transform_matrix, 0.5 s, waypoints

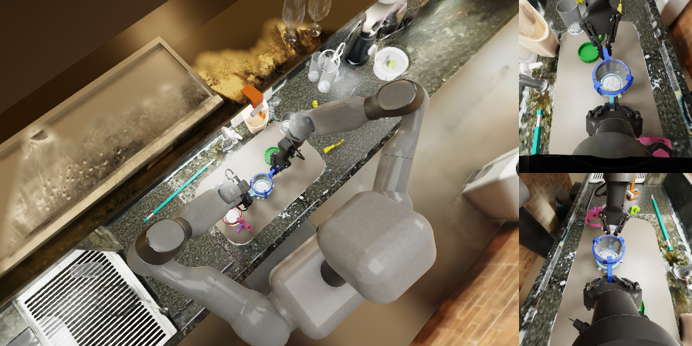R 386 -136 39, -10 48 -87, 98 20 0, 12. L 372 -3 18, 1 -35 -94, -100 1 -2, 14. Camera 132 133 1272, 23 -18 -96, -62 -79 0
right matrix: -0.172 0.980 -0.098 0.386 0.857 0.198 0.476 -0.136 0.486 -0.002 -0.874 0.039; gripper: 0.012
left matrix: -0.016 -1.000 0.011 0.372 -0.937 0.011 -0.348 -0.003 0.348 -0.016 -0.937 0.018; gripper: 0.014

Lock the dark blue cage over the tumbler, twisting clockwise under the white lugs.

right matrix: 0.018 1.000 0.006 0.369 0.872 -0.019 0.489 -0.138 0.489 -0.003 -0.872 0.039; gripper: 0.000
left matrix: -0.015 -1.000 0.012 0.371 -0.938 0.010 -0.346 -0.003 0.346 -0.017 -0.938 0.018; gripper: 0.000
